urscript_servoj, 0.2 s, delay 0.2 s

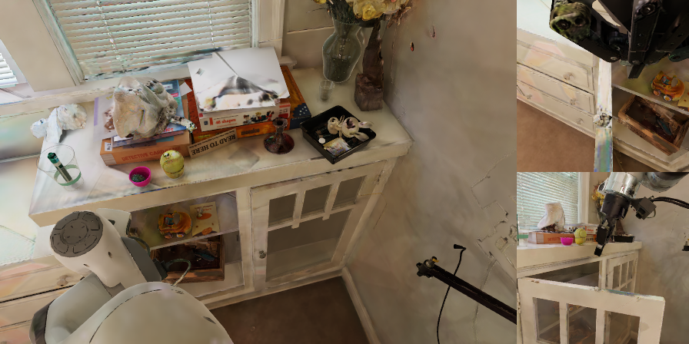R joints -8 2 21 -135 -4 155 4, 566 136 9, 31 7 -95, 23 -97 0, 0. Camera 148 -3 747, 55 -30 -78, -48 -88 0
servoj([-0.1383, 0.0306, 0.3700, -2.3612, -0.0759, 2.7100, 0.0743])
rq_move(255)

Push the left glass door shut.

servoj([-0.0786, -0.0012, 0.4105, -2.4697, -0.1105, 2.8101, 0.1516])
